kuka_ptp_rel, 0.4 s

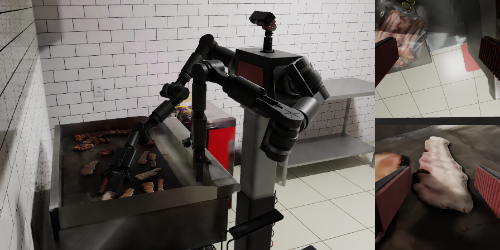R joints -36 100 103 -17 79 28 -96, 716 146 15, 51 72 -47, 82 -57 1, 67. L joints 28 36 -52 -101 -86 106 -48, 436 405 177, 1 1 -100, -27 -96 -1, 83. Camera 845 1408 756, -32 -88 -34, -94 35 0

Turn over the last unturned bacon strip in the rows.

R: PTP_REL {A1 2.44, A2 -0.35, A3 -1.37, A4 4.95, A5 6.72, A6 -0.64, A7 -5.47}
R: GRIP(63.8)
L: GRIP(84.9)
